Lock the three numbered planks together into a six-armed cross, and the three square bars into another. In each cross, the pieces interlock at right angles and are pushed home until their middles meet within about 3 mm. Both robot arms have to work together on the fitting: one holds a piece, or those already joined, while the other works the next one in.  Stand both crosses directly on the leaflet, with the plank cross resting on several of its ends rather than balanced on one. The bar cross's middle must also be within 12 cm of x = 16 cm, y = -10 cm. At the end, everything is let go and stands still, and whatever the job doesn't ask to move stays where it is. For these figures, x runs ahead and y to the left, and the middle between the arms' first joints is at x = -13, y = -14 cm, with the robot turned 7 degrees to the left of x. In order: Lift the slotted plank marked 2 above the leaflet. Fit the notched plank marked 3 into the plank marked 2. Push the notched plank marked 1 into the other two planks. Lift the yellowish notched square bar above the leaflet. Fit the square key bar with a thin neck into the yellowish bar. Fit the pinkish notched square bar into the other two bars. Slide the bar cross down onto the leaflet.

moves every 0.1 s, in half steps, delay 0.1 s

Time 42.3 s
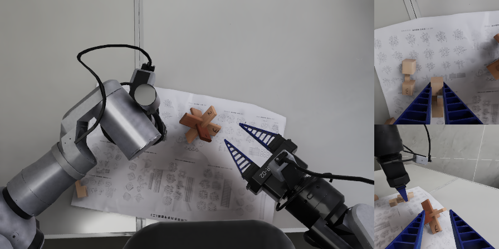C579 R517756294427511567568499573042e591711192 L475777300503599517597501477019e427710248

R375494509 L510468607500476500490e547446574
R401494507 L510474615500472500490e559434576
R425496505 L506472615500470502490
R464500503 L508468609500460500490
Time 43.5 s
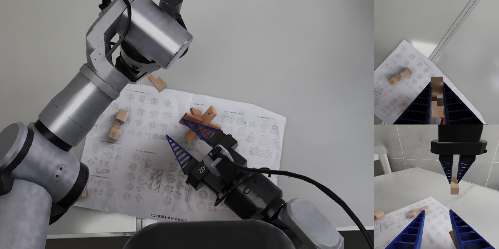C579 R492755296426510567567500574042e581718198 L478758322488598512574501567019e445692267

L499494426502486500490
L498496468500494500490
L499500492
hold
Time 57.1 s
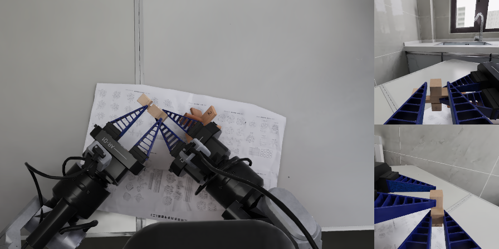C579 R484756303428509568566482573019e572722203 L483748301567489574574501433035e406715202

L461514461470508504500
R500500500502500496490 L465522461451512511500
R500500500504500494490 L469528462439512516500
L467526460438508520500
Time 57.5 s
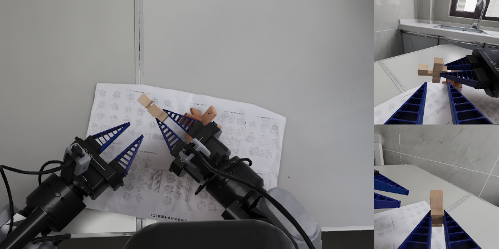C579 R485756303428509569566480572019e572722203 L474753293570514570571485431035e393703200

L465530457438504524500
L457534453442494530500
L453536453445488534500
L449536450451476535500
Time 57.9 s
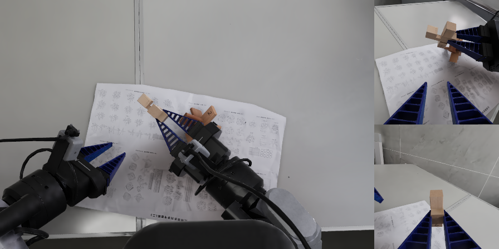C579 R485756303428509569566479572019e572722202 L464762284561557555577470444035e381687207

L445536452461466539500
L449534452469454536500
L451532456478448532500
L455532457486442527500
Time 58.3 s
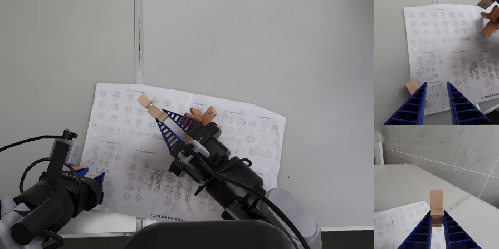C579 R485756303428509569566479572019e572722202 L452770275526584548596483477035e384692205

L457532457490440523500
L471526462493452516500
L480518474497464510500e552544468
L489510485500480506500e530524478
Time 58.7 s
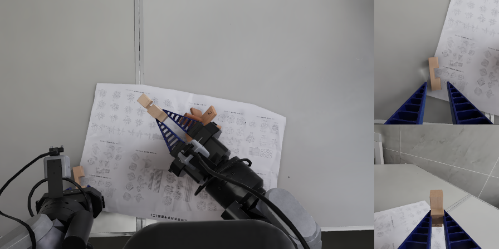C579 R485756303428509569566479572019e572722202 L443775267494588547599498516035e395706198

L497506492500494502500
hold
hold
hold
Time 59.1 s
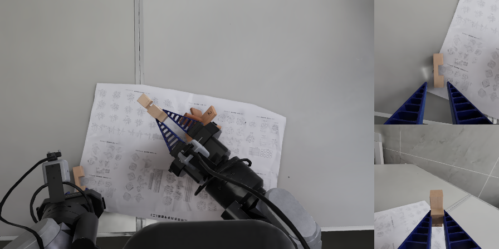C579 R484756303428509569566479572019e572722202 L443776266490588547598500521035e399709195

hold
L502514502
L508526503498498500500
L508530503
L504530502
L500524500
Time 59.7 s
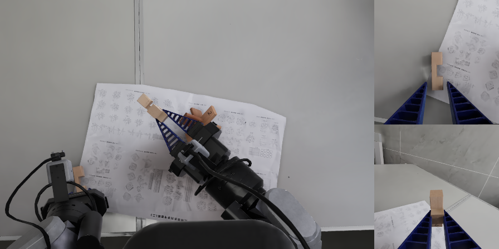C579 R484756303428509569566479572019e572722202 L443781266490588546598500522035e400710196

L502516498
L502508500500500500464
L502502500500500500464
L502500500500500500478
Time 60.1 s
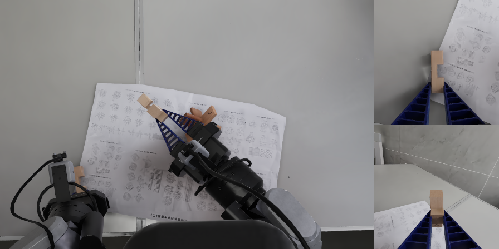C579 R484756303428509569566479572019e572722202 L443784266489588546598501522020e401711195

L502500500500500500482
L502500500500500500482
L502500500500500500482
L502484500
L500468500
L509444517500510498490
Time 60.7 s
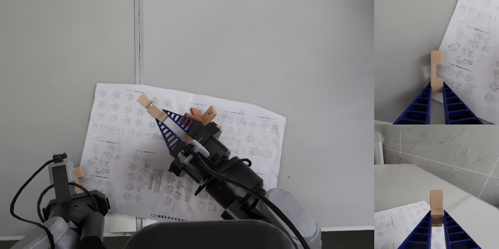C579 R484756303428509569566479572019e572722202 L444782266489589545598501522019e401710196

L516428529500520498490
L530422554502536496490
L541426567502550496490e477482573
L545422575504554498490e478478583
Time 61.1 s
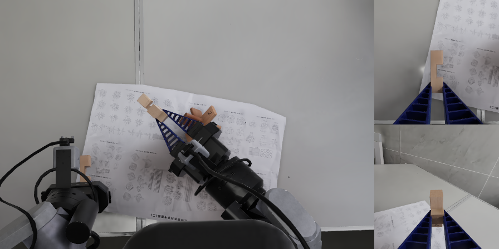C579 R484756303428509569566479572019e572722202 L449769272501590544600498501019e397708205

L547422570504556498490
L547420566506560500490
L548420564506560500490
L554426562506556502490
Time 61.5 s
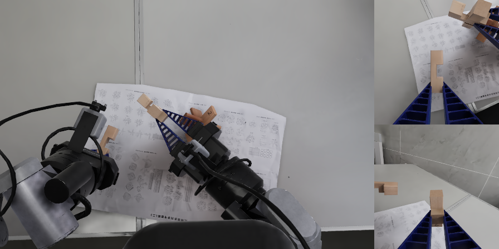C579 R484756303428509569566479572019e572722202 L460754284521589540591497458019e393702224

L554430562508552503490
L554456554504532502490
L552480556504508500490
L544496535
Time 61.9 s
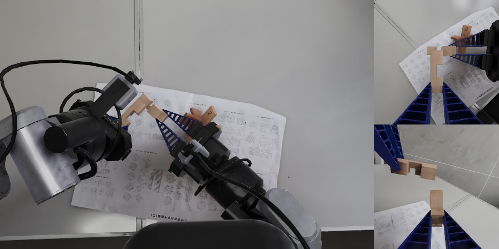C579 R484756303428509569566479572019e572722202 L471743296531588535575500434019e397696240

L528498526
L513500513
L504500504
hold
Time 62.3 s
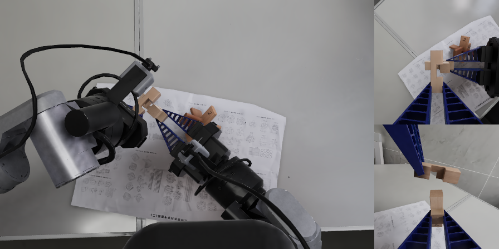C579 R484756303428509569566479572019e572722202 L476743300531588535574500433019e402697246

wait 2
L506512502
R500500500502500498490 L512522505498498498490
L510518501
L504512500
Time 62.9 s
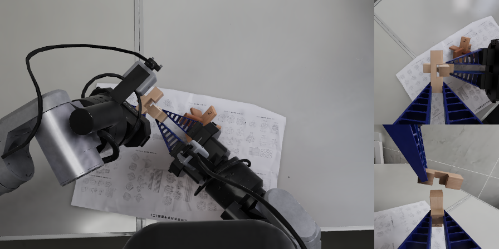C579 R484756303428509569566478572019e571722202 L478745301531588535575500434019e403698246

L502512500
L498510498
L496506496
L494502494
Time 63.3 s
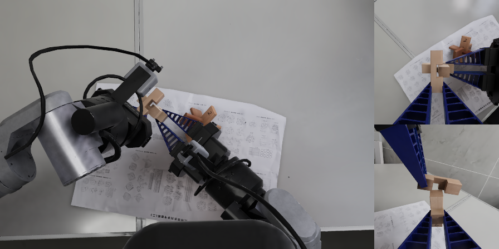C579 R484756303428509569566478572019e571722202 L478747300532588535575499434019e404699245

L492502493
R500500500494500506490 L496500498
R500500500485500513490 L500500502
R500500502483500515490 L504504504
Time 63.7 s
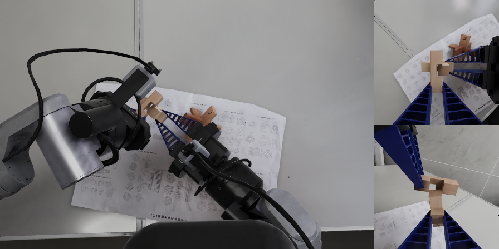C579 R484756302428509568566483573019e572722203 L477747300532588535575499434019e403699244

R500498502485500515490 L506508506
R500498502487500511490 L506508502
R500500502494500506490 L502504500
hold
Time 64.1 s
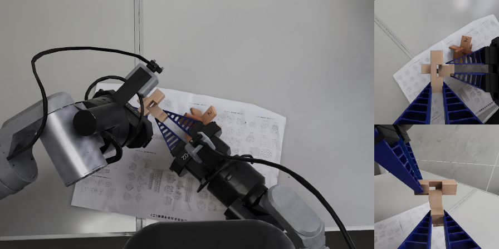C579 R484756302427509567568497574019e574721205 L478748301532588535575499434019e404700245

hold
hold
hold
R500500500496500502490 L502506500
R500500500494500506490 L504512498500502500490
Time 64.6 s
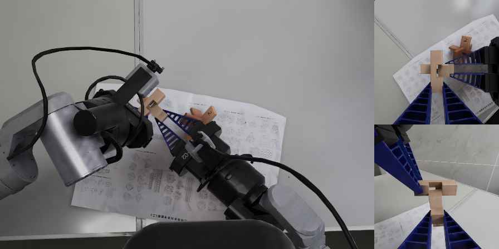C579 R484756303427509567568498574019e575721205 L478749301532588535575499434019e404700245

R498498500491498509490 L504516496
R500500500487500511490 L504518498
R500500500492500505490 L502512498
L500510496
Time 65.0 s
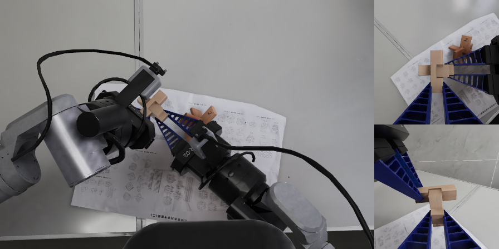C579 R484756303426510567567507574019e576721207 L479751301532588535575499433019e405701244

R500498500498500502490 L500508498
L502508500
L504506502
L506502504
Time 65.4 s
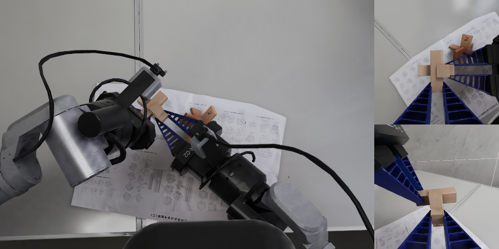C579 R484756303426510567567508573019e576721207 L479753301532588535575499433019e405701244

L506502504
R498498500506498496490 L502502502
R498500500513498491490 L500502500
R498500498509500493490 L498502500
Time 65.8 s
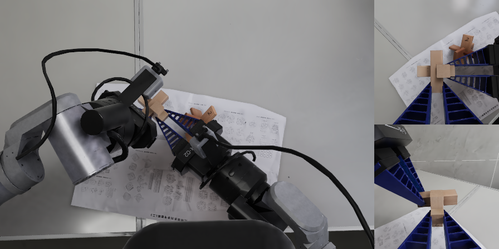C579 R485756303426509567567504574019e576721207 L480753301532588535575499433019e406702244

R498500498504500496490 L498502498
hold
hold
hold
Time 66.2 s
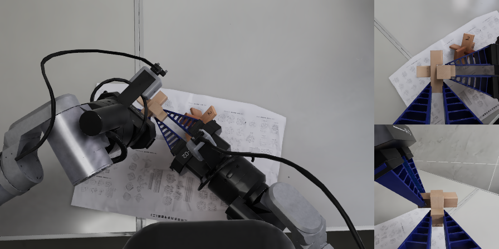C579 R484755303426509567567500574019e575721206 L479754301532588535575499433019e405702244

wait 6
L498498504
L494498506502498502490
L494502506
L496504506
L498508504
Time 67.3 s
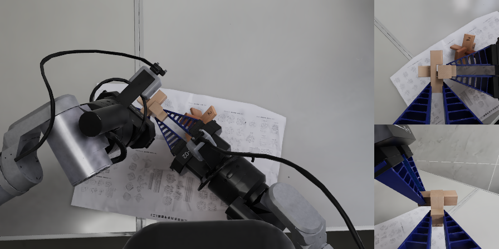C579 R484756303426509567567500574019e575721206 L479753301531588535575500434019e405702244

L498512504
L498512502
L498512500
L498510500
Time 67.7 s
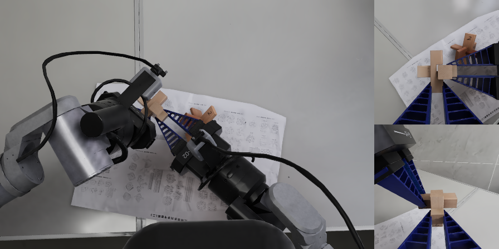C579 R484756303426509567567500574019e575721206 L479755301531588536575500434019e405702243

L498510498
L498512498
L500510498
L500506500
